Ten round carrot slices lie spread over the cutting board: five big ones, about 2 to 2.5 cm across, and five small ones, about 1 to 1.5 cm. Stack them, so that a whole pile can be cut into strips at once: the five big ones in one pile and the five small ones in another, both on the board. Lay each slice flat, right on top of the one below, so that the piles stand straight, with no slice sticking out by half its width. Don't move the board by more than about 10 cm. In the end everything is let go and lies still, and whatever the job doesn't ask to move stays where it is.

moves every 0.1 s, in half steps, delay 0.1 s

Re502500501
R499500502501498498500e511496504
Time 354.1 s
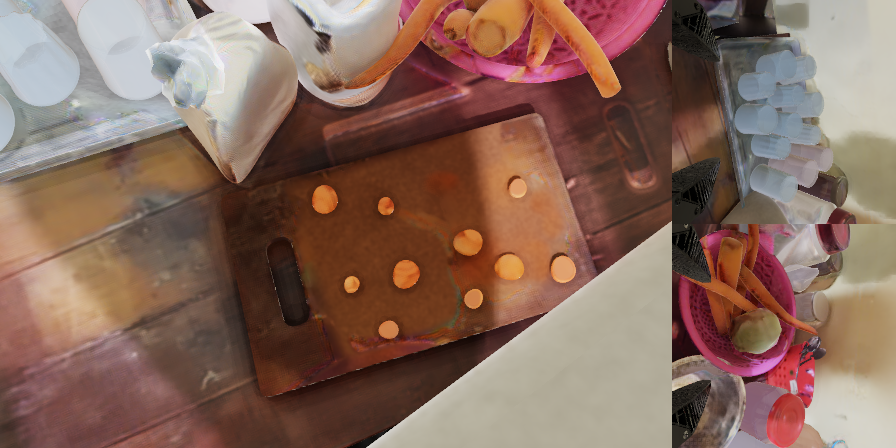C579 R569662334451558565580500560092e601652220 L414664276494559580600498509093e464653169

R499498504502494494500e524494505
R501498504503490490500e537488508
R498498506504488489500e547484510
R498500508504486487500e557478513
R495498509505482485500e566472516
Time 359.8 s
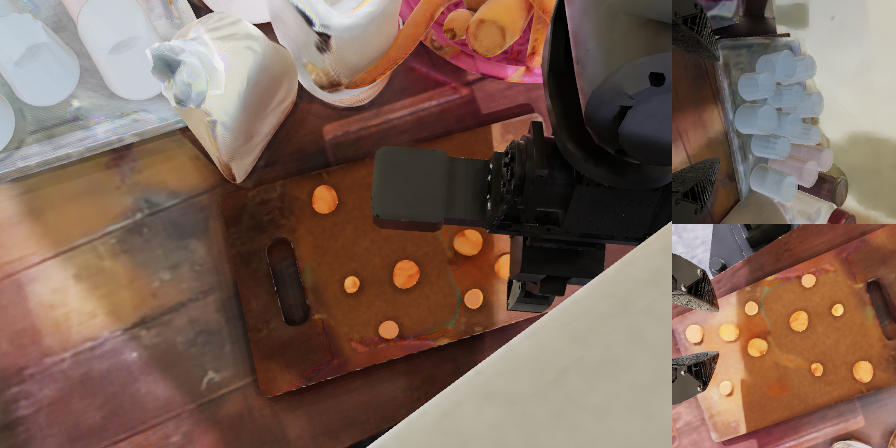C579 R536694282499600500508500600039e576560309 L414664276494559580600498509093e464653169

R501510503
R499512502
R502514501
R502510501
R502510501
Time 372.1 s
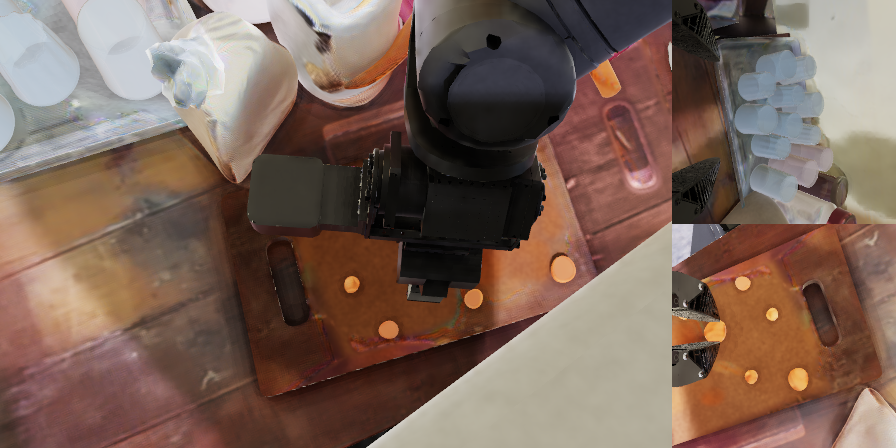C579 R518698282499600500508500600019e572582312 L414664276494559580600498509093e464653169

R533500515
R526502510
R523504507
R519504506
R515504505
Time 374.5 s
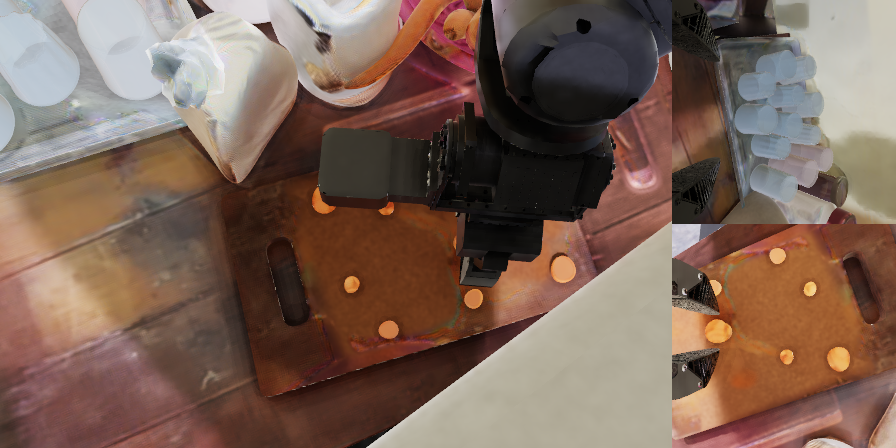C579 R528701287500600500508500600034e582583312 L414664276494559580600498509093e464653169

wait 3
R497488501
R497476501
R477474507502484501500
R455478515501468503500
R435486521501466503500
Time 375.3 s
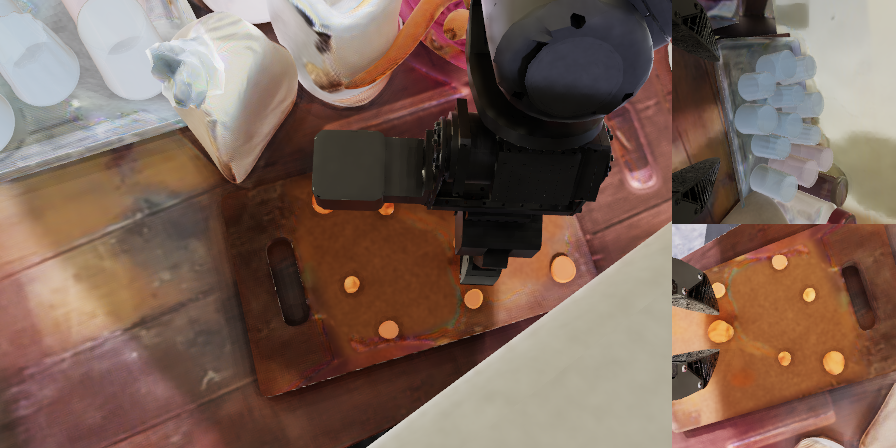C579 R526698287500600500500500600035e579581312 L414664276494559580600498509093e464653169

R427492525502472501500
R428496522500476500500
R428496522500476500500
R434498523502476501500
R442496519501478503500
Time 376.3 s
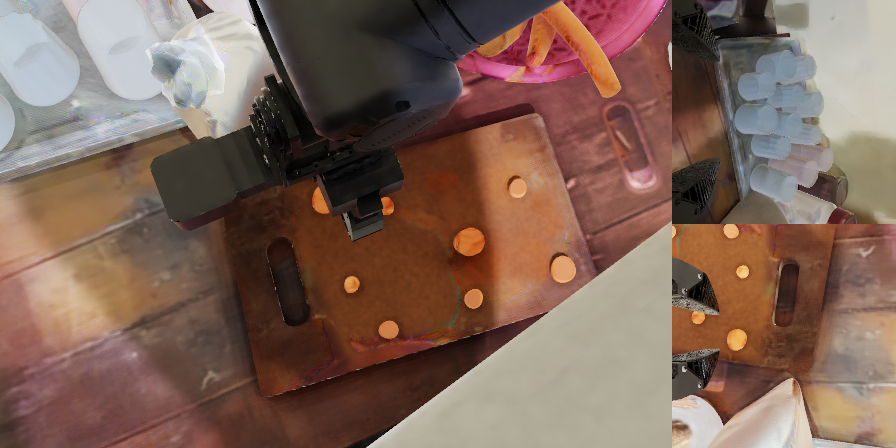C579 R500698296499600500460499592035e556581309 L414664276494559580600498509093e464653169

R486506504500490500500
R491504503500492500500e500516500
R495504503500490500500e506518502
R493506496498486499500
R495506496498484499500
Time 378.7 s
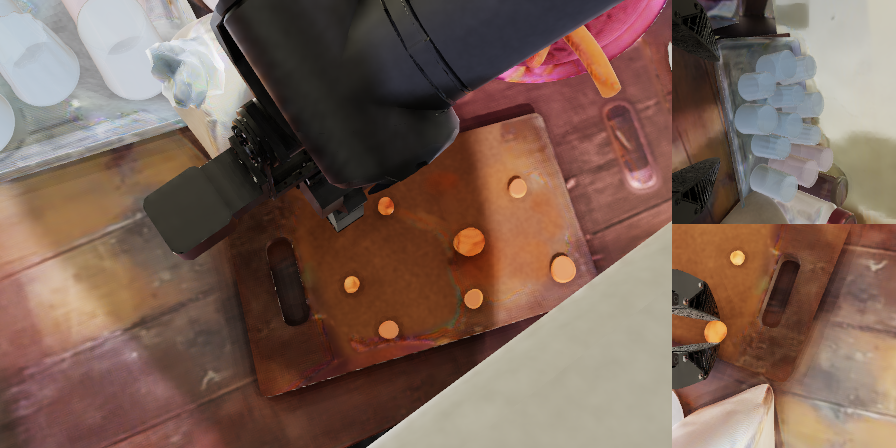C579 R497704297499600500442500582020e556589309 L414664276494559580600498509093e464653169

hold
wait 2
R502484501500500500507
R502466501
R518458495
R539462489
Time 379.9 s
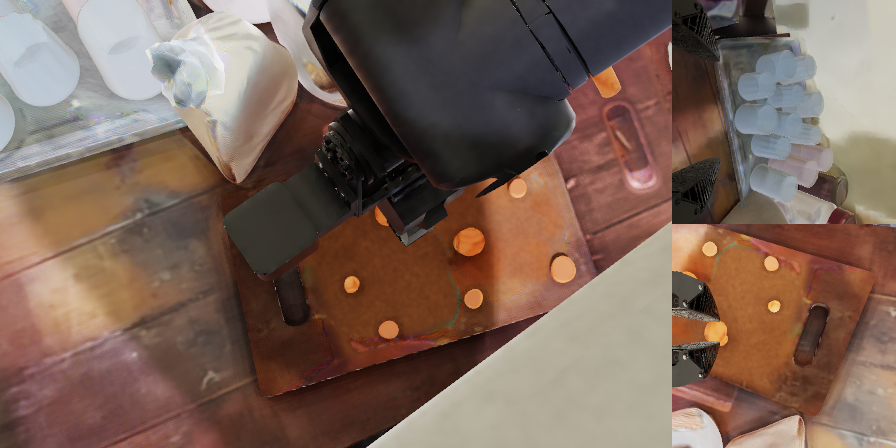C579 R512697292499600500442499582019e569584312 L414664276494559580600498509093e464653169

R553498483
R544498487
R525500493
R520502496
R520504496
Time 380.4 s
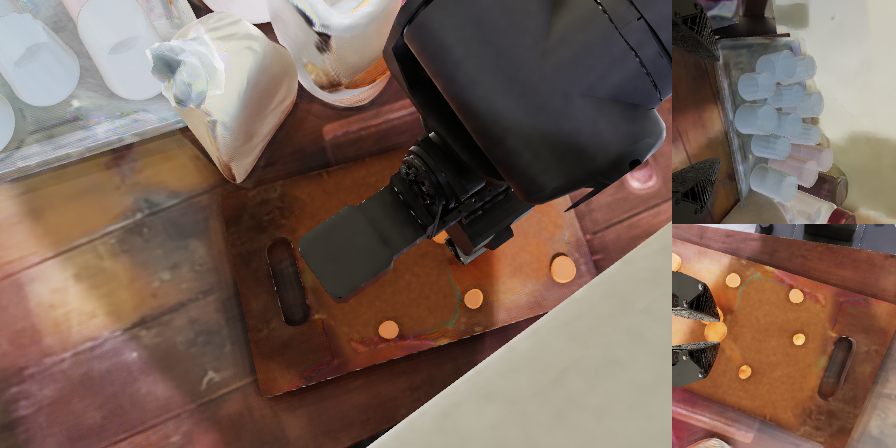C579 R522697289499600500442500582019e578585312 L414664276494559580600498509093e464653169

R525504495
R520504496e506492500
R514504496e502490501
R513502500
R509502497
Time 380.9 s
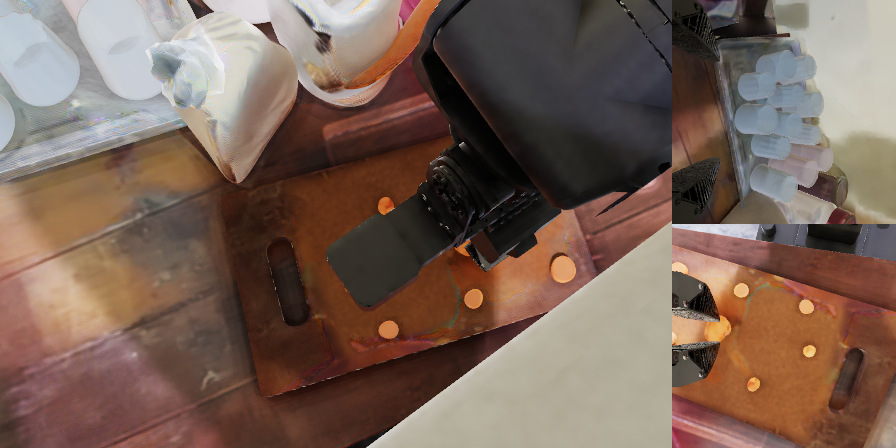C579 R527698288499600499442500582019e581584312 L414664276494559580600498509093e464653169

R509504499
R509506499
R507506498
R504502499
hold
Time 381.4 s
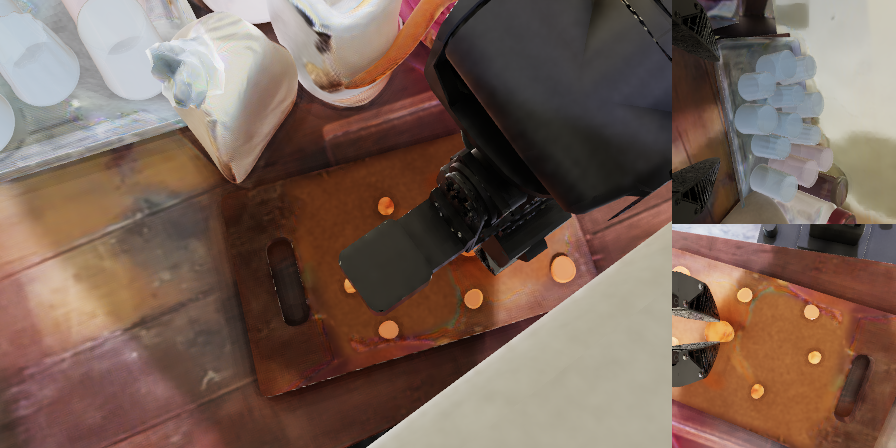C579 R528699288499600500442500582019e582584312 L414664276494559580600498509093e464653169

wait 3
R500504500
R500508500
R500510500
R500508500500500500518
R500504500500500500518
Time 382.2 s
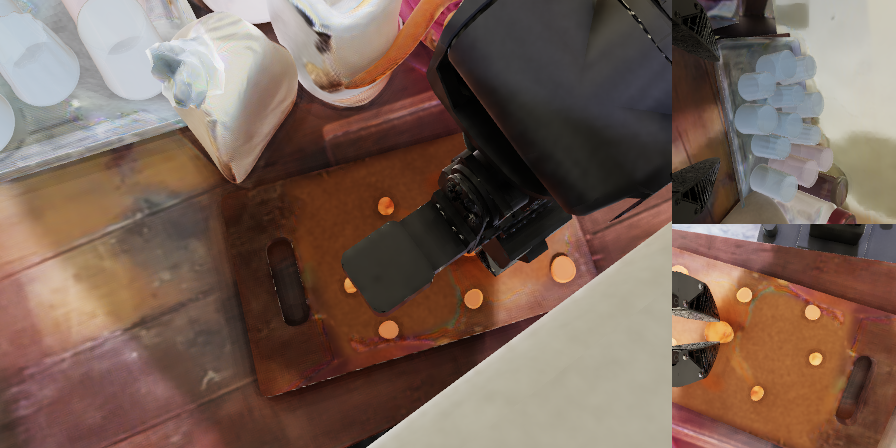C579 R529700287499600500442500582020e582585312 L414664276494559580600498509093e464653169

R498502499500500500514
R498502499500500500506
hold
hold
hold
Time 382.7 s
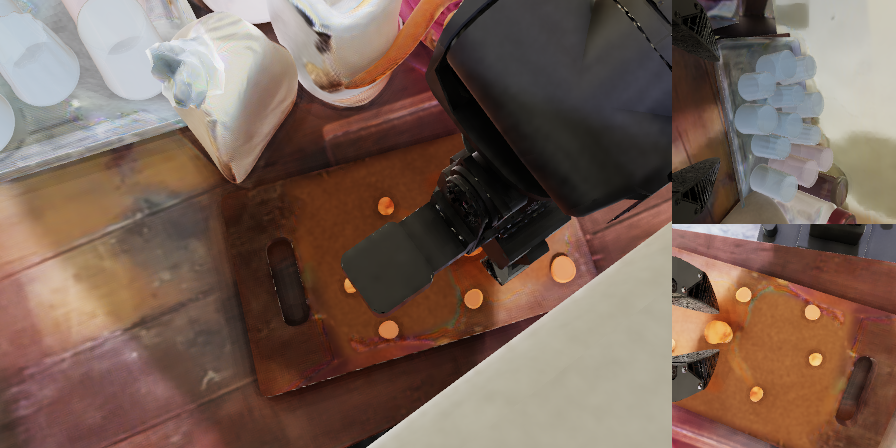C579 R529701287499600500442500582036e582585312 L414664276494559580600498509093e464653169

hold
R500488500
R500476500
R520474496
R543478490
R562488484
R562496484
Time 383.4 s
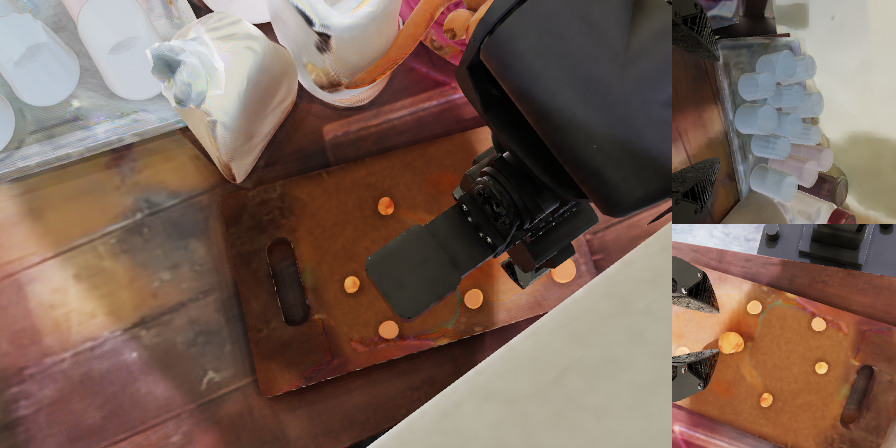C579 R534696286499600499442500582036e587583312 L414664276494559580600498509093e464653169

R557500486
R536498492
R527506494e511492497
R522510496e509496499
R526512496
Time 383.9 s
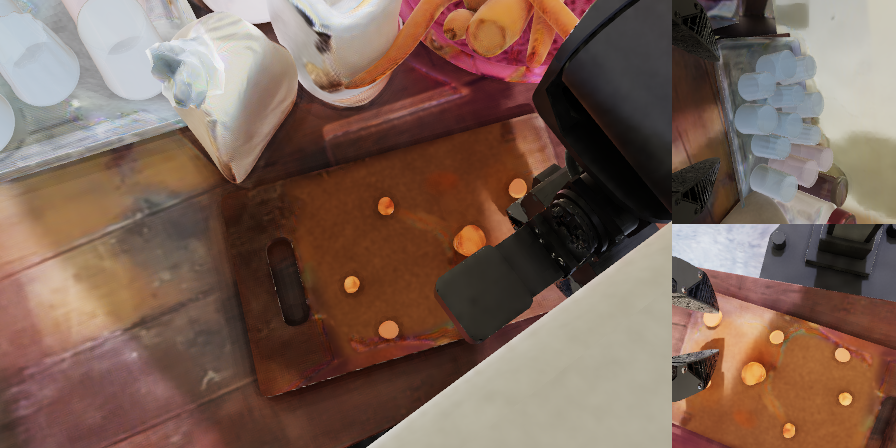C579 R544697283499600499442500582036e595581310 L414664276494559580600498509093e464653169

R520510496
R517508493
R510504495
R507506498
R507508498
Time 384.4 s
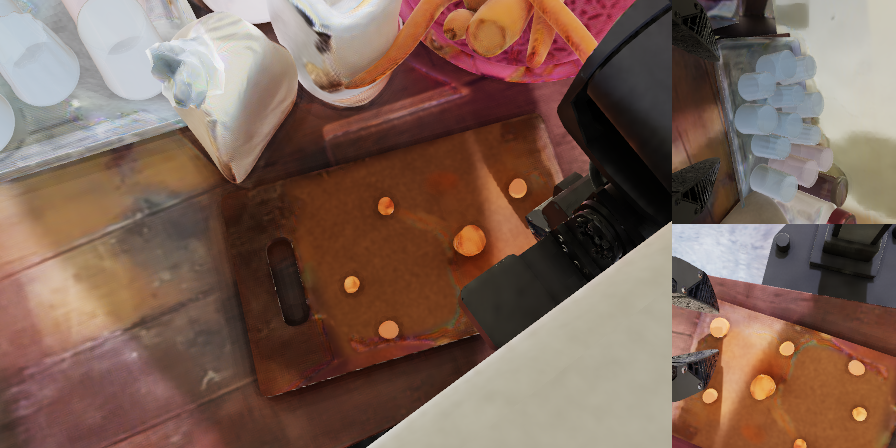C579 R547699282499600500442499582036e598582310 L414664276494559580600498509093e464653169

R509510497
R508510496
R507510498
R505506497
R504504499
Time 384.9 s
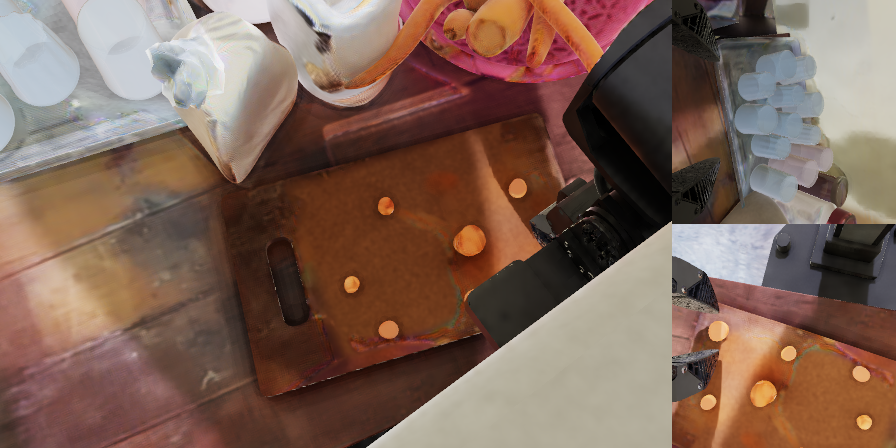C579 R548701282499600500442500582036e598583310 L414664276494559580600498509093e464653169

R502502501
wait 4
R503504499
R503508499
R502510501
R499510502
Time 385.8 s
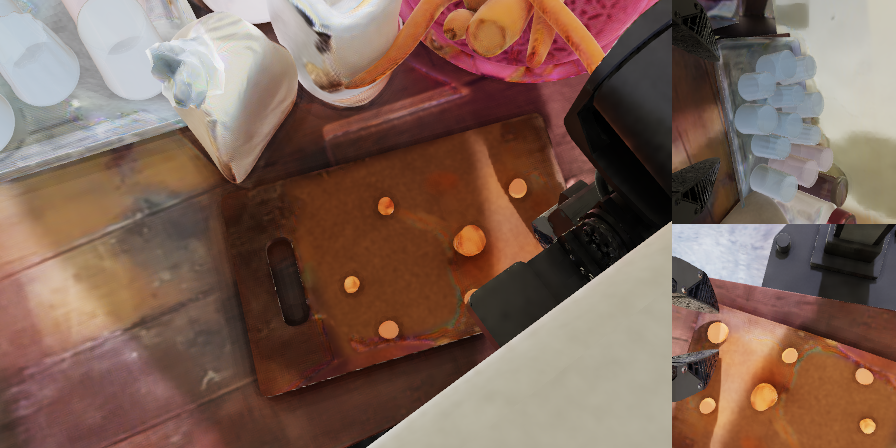C579 R549702282499600499442500582036e598584310 L414664276494559580600498509093e464653169

R500508500
R501506498
R500502500500500500477
R497502501500500500477
R497500501500500500482
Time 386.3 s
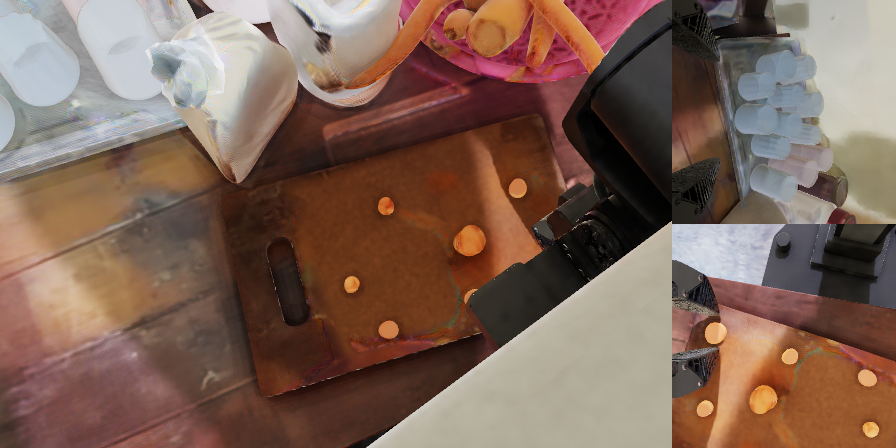C579 R549704282499600499443500582026e598585310 L414664276494559580600498509093e464653169

R500500500500498500493
hold
hold
hold
R500500500500500500506
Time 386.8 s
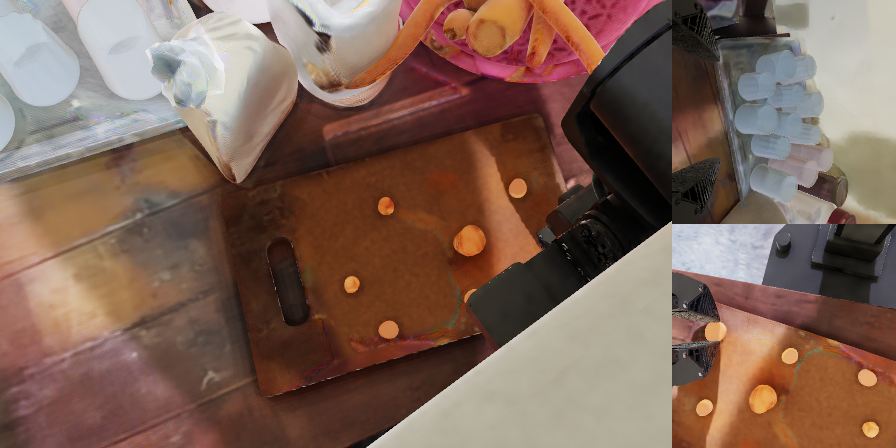C579 R549704282499600499442500581017e598584310 L414664276494559580600498509093e464653169

R500480500
R500460500
R476454511
R455460517
R438478523
R440492523
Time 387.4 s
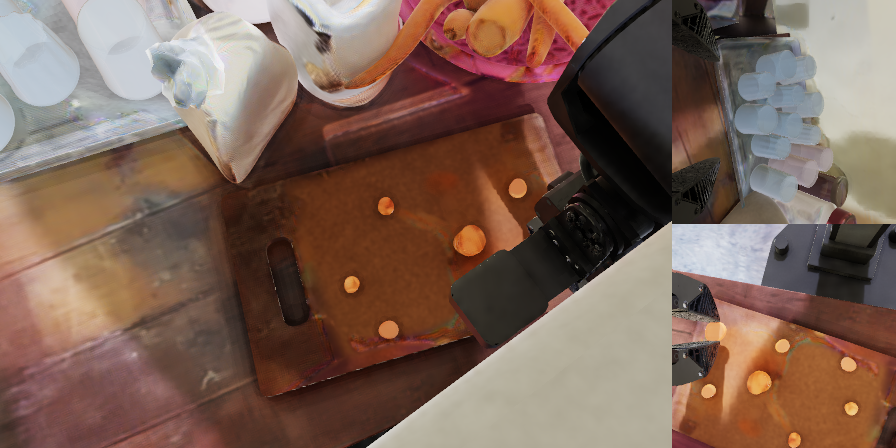C579 R544696283499600499442501581017e595580310 L414664276494559580600498509093e464653169

R450498518
R465500512
R472504510
R475506507
R477506505
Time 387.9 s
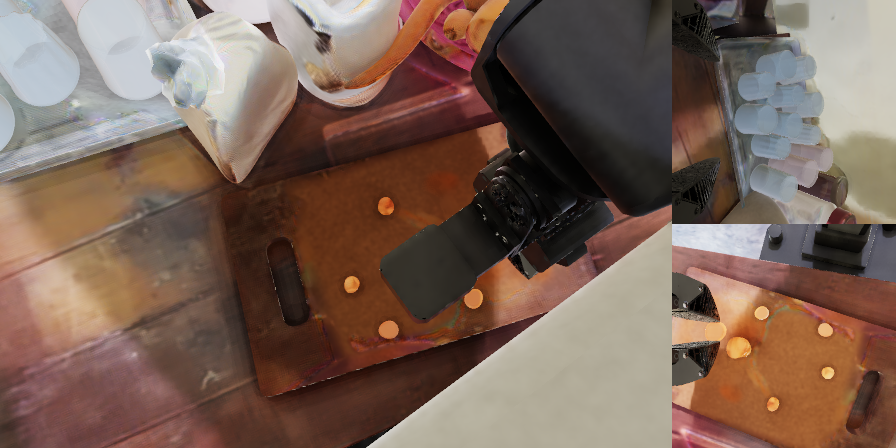C579 R534696286499600500442500581017e587580312 L414664276494559580600498509093e464653169

R482504503
R487504502
R489504503
R491504503
R491506503
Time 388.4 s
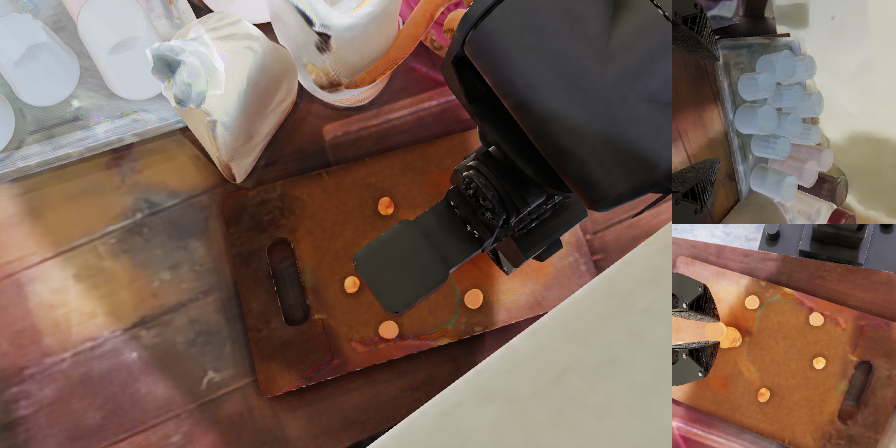C579 R530697287499600499442500581017e583581312 L414664276494559580600498509093e464653169

R489506503
R491506501
R495502503
hold
hold
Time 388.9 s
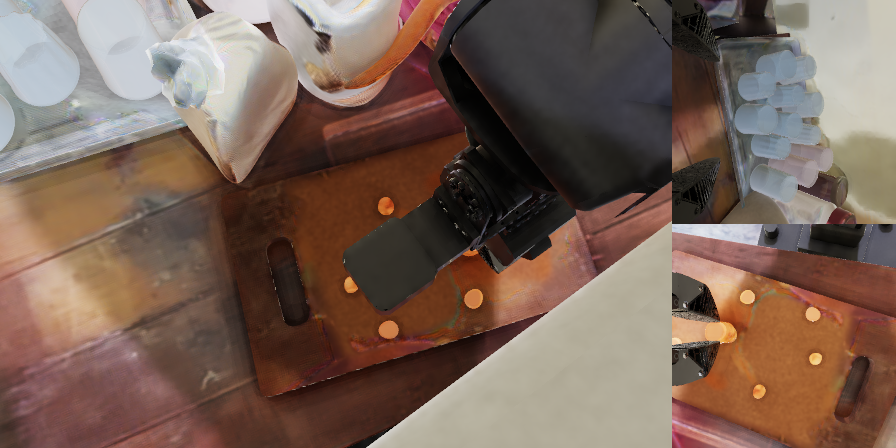C579 R529698288499600499442500581017e582582312 L414664276494559580600498509093e464653169

hold
R497504501
R497510501
R500512500
R502508501501500498517
R500504500501500498517
R500502500500500500514
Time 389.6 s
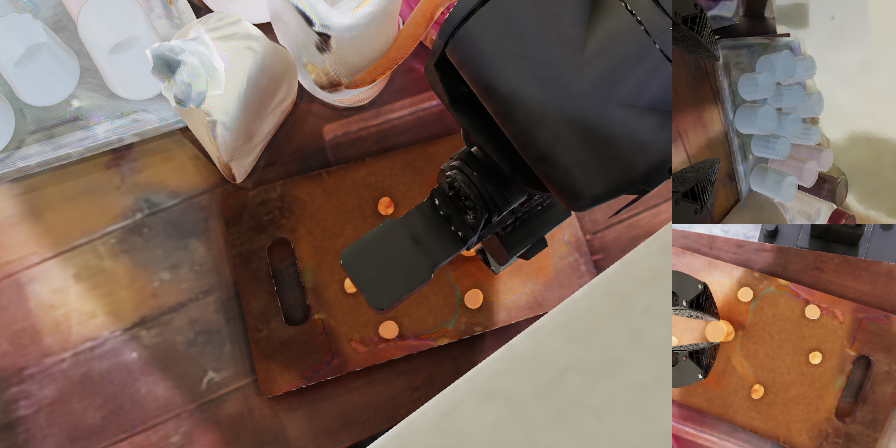C579 R529699288499600499442500581024e581583312 L414664276494559580600498509093e464653169

R500500500500500500506
hold
hold
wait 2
R501488498
R501476498
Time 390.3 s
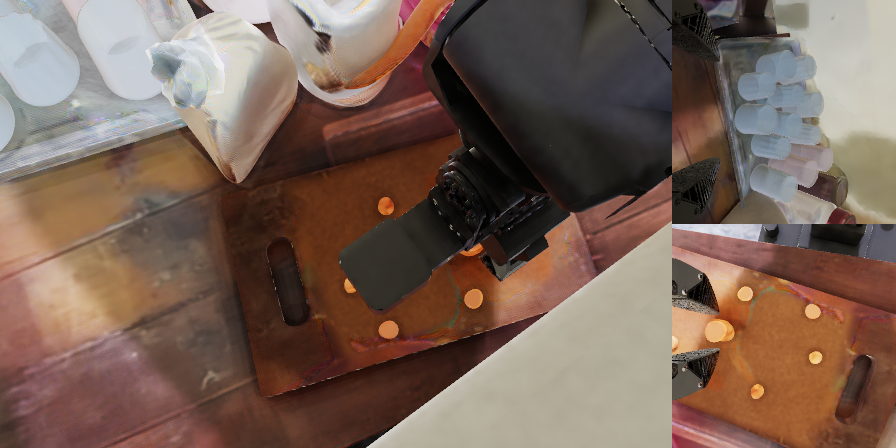C579 R529699288500600499442500581034e581582312 L414664276494559580600498509093e464653169

R511474518
R525480535
R536490545
R536496540
R525498527
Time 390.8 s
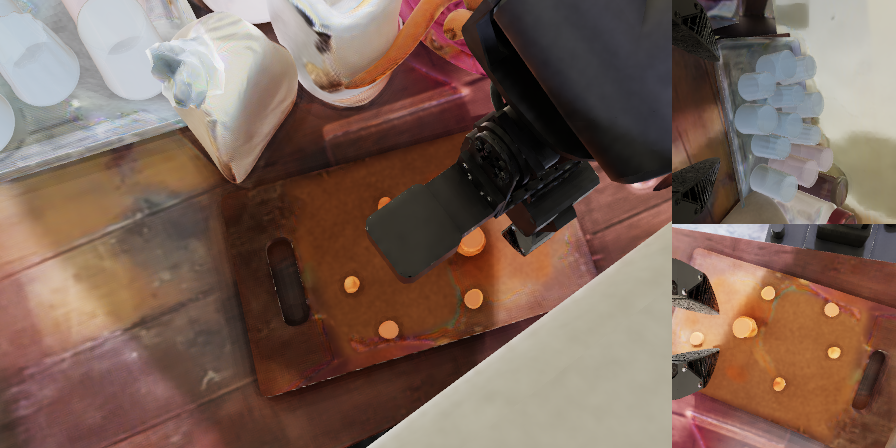C579 R533695293499600499442500581034e587578312 L414664276494559580600498509093e464653169

R519508521
R516514517
R519516519
R514512517
R508510513
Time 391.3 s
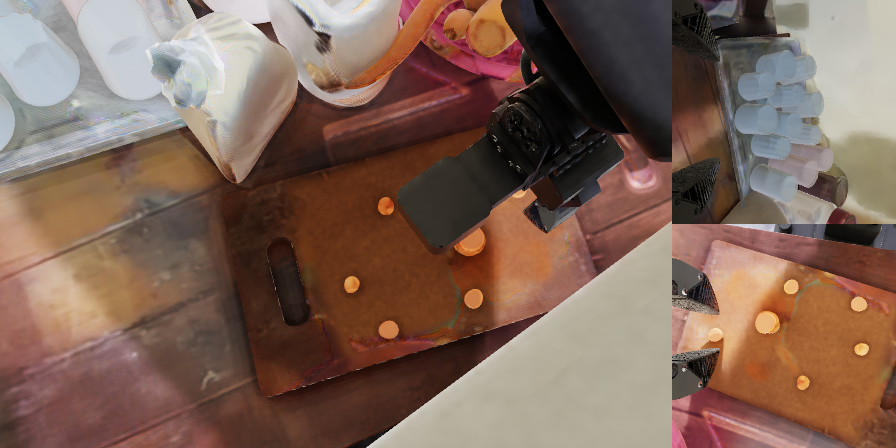C579 R538698298500600499442500581034e592576311 L414664276494559580600498509093e464653169

R505510510
R505510506
R505510504
R505510504
R505512504
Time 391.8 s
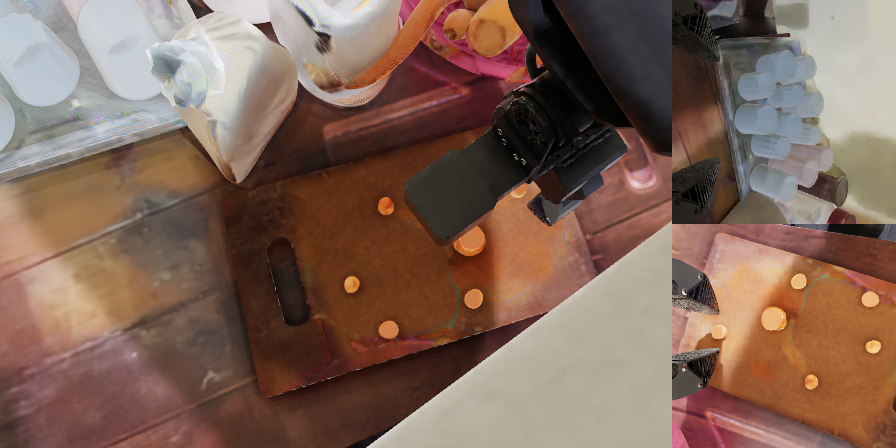C579 R539700299500600500442500581034e593577311 L414664276494559580600498509093e464653169

R505510504
R501506503
hold
hold
hold
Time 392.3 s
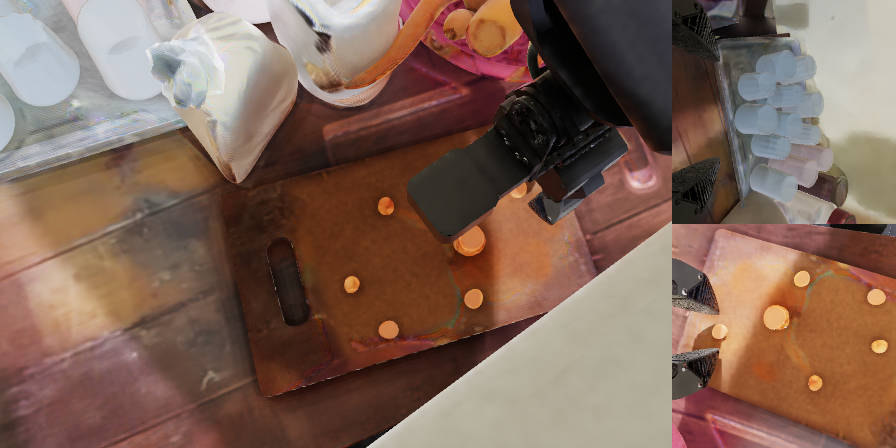C579 R540701300500600499442500581034e593578311 L414664276494559580600498509093e464653169

hold
R500504500
R500508500
R501512498
R501510498
R501508498500500500490
R499506502502500501490
R499504502502500501475
